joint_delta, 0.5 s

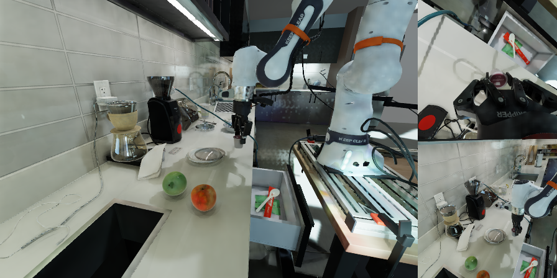R joints -7 -5 11 -158 2 153 -28, 389 25 85, 0 -1 -100, -50 87 0, 50. Camera 358 720 340, 22 -91 -35, -97 -23 0

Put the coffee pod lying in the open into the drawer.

R508490504487535503499460
